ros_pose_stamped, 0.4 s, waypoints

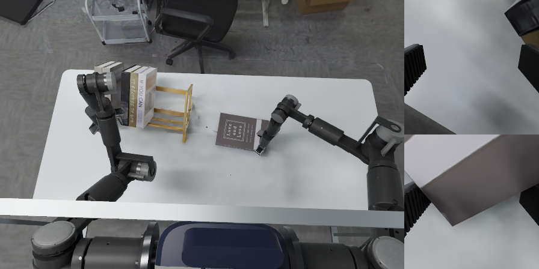R 464 -253 12, -5 -6 -100, 76 -64 0, 75. L 461 417 217, -4 3 -100, 65 -76 -5, 75. Camera 62 51 1269, 34 0 -94, 3 -100 1
right_pose: {position: {x: 0.4636, y: -0.2530, z: 0.0122}, orientation: {x: 0.906, y: 0.421, z: -0.033, w: 0.017}}
right_gripper: {position: 0.0745}
left_pose: {position: {x: 0.4606, y: 0.4171, z: 0.2170}, orientation: {x: -0.937, y: -0.348, z: 0.015, w: 0.021}}
left_gripper: {position: 0.0748}

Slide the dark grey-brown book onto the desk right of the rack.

right_pose: {position: {x: 0.4868, y: -0.2379, z: 0.0125}, orientation: {x: 0.893, y: 0.448, z: -0.033, w: 0.018}}
right_gripper: {position: 0.0744}
left_pose: {position: {x: 0.4605, y: 0.4173, z: 0.2169}, orientation: {x: -0.937, y: -0.349, z: 0.015, w: 0.020}}
